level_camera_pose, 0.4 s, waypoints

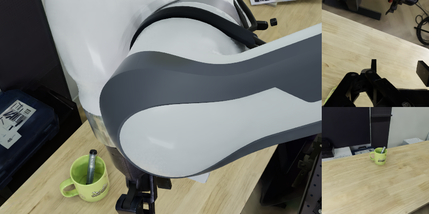R -4 492 210, 18 97 -19, -27 -13 -95, 66. Camera 862, 0 78 62, 100 0 0
R499623303518597481473487405066

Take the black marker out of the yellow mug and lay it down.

R483637322525597498523492403046
